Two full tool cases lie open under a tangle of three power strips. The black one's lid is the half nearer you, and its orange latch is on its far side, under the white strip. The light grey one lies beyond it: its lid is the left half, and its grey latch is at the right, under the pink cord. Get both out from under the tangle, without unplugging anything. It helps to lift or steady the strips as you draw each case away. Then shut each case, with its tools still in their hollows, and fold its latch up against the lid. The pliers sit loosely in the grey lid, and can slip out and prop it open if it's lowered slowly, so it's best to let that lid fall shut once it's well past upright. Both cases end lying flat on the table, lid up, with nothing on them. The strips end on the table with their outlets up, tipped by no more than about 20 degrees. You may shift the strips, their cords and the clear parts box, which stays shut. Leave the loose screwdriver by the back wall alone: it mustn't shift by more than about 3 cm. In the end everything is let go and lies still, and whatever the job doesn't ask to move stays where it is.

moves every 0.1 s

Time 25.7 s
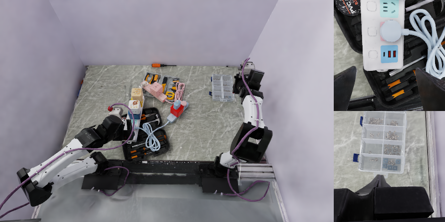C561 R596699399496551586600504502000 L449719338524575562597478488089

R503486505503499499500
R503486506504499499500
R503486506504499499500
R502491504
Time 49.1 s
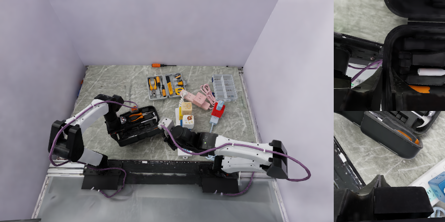C561 R500708324430557543553502585000 L440727328505596473595504532010

L505488501483504488491
L506489499487504490491
L507491498491504492491
L507492496495503493491
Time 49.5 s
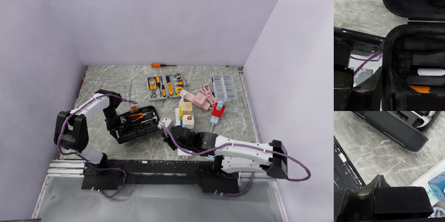C561 R500708324430557543553502585000 L439726329509592463595503531010

L507492496497503494491
L507492496497503494491
L507492496497503494491
L507492496497502494491
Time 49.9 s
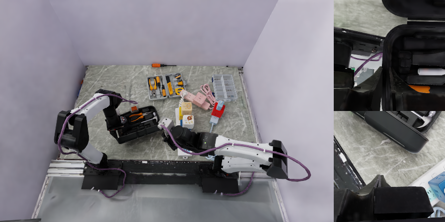C561 R500708324430557543553502585000 L440726329509592462596502529010

L507492496497502495491
L506493496498501496491
L504493496498500497491
L503493496
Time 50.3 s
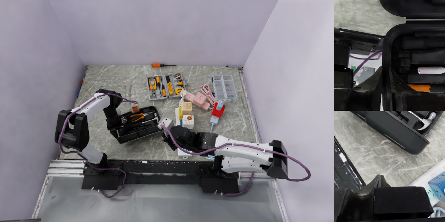C561 R500708324429557543553502585000 L440725329512591461596500528010

L503494496
L502495496
L501496496
L501497497
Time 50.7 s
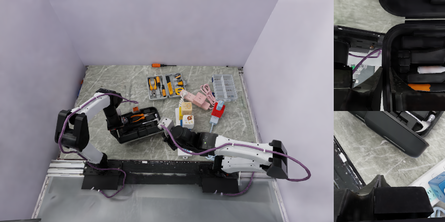C561 R500708324429557543553502585000 L441724328513591460596499528009

L500498498
hold
hold
hold
R487501506501497502500
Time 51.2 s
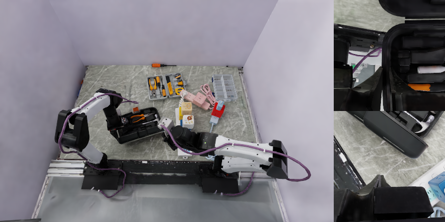C561 R500708324429557543553502585000 L441724328513590459596499528009

R474502512502495505500
R466507519502495505500
R464506523503496506500
R468509525502498505500
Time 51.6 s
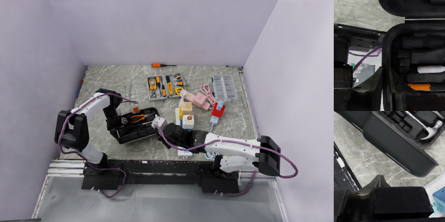C561 R494715327429559539549502587000 L441724327513590459596499528009

R472511524502499503500
R479503519502500504500 L500501501500500500514
R484494514503500505500 L500501501500500500513
R489485510503500507500 L500501501500500501512
